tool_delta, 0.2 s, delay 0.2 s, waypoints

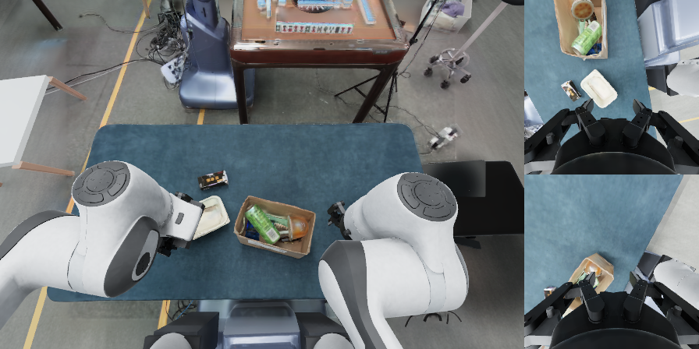R 201 601 89, -1 100 0, 39 0 -92, 68. L -202 607 110, 1 100 0, -27 0 -96, 80. Camera 890, 1 92 40, 100 -1 0

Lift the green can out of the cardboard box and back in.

R492493520500500478495 L545472521501501522501
